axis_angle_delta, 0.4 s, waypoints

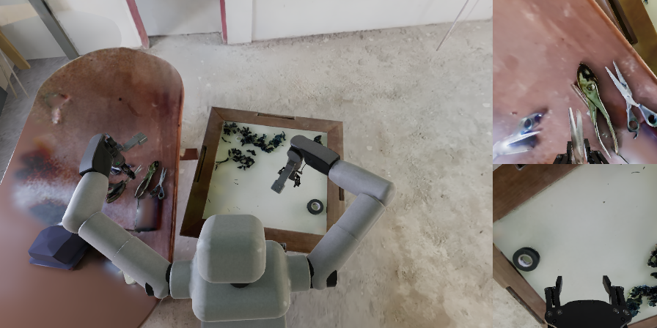R 434 -229 163, 0 0 -100, 65 76 0, 69. L 483 488 169, 1 -1 -100, -64 -77 0, 20. Camera -99 -10 1314, 48 -2 -88, -5 -100 0

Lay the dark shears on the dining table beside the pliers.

right position: 0.0 0.0 0.0; rotation: 0.07 0.72 -0.69 0.1; gripper: 7.0
left position: 0.1 2.0 -2.8; rotation: 0.63 0.76 -0.13 0.6; gripper: 0.0
